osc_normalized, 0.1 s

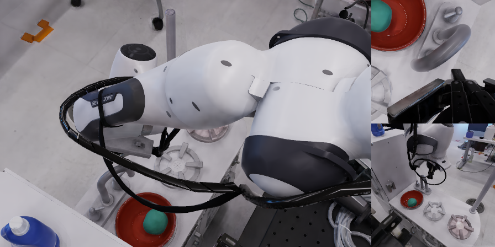R 704 71 149, 11 32 -94, 84 47 26, 0. Camera 296 347 1088, 28 -42 -86, -83 -56 0

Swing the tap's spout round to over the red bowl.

[-0.022, -0.002, 0.001, 0.003, 0.015, -0.052, 1.00]
